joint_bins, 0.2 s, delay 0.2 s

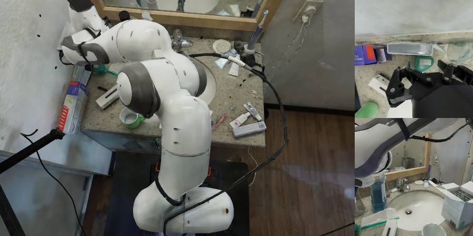R joints 4 49 38 -90 -25 136 137, 581 449 58, 0 24 -97, 100 -3 0, 88. Camera 43 26 909, 33 1 -94, 8 -100 1

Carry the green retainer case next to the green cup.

130 130 125 126 127 135 131 255
